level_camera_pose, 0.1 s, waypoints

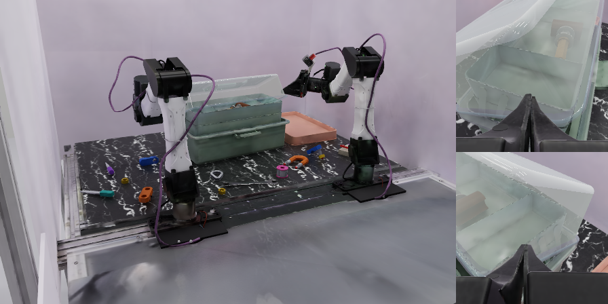R 229 353 1576, -95 -8 29, 29 0 96, 0. L -162 352 1372, 65 -8 75, 76 0 -65, 0. Camera 583, 0 37 93, 100 0 0
R557588644405492529529500596000 L460588593565492575576500435000

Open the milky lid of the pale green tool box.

R550578651403491522522502598000 L455575603569490572573501431000
